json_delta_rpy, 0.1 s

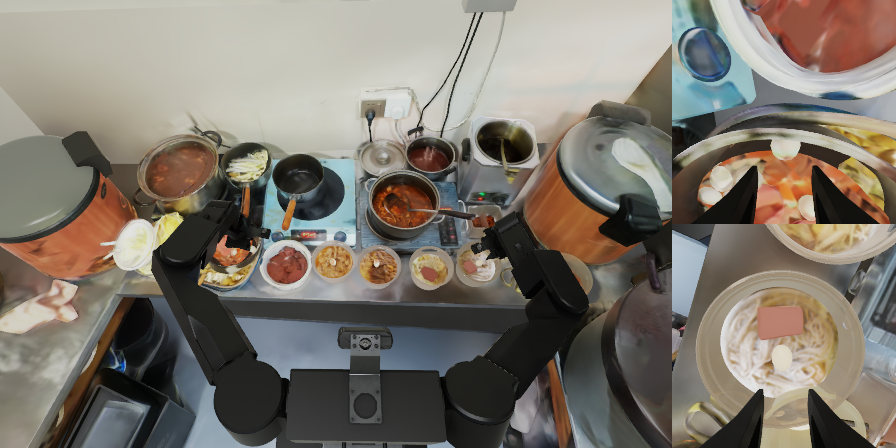R 497 -419 140, 0 17 -98, 92 38 6, 28. L 525 354 130, 5 -15 -99, -99 11 -7, 34. Camera -86 38 1331, 50 2 -87, 2 -100 -1

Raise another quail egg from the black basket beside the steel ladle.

{"left": {"position": {"x": -0.4, "y": -0.6, "z": -2.0}, "rotation": {"roll": 0.0, "pitch": 0.1, "yaw": -0.1}, "grip": 0.35}}
